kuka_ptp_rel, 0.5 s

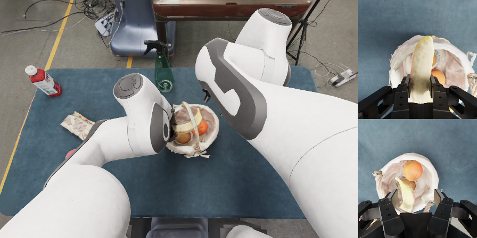R joints -29 -12 37 -135 23 118 -10, 446 -133 253, -10 22 -97, -65 -75 -10, 60. L joints 30 -21 -61 -149 -47 139 -131, 385 8 182, 6 -24 -97, 100 4 5, 27. Camera 138 -35 852, 39 4 -92, 2 -100 -3

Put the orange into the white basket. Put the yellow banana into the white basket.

R: PTP_REL {A1 0.02, A2 -0.43, A3 -0.39, A4 1.28, A5 -1.54, A6 -1.86, A7 -2.69}
R: GRIP(59.2)
L: PTP_REL {A1 -0.98, A2 2.62, A3 1.06, A4 0.26, A5 -2.35, A6 1.45, A7 2.26}
L: GRIP(0.1)
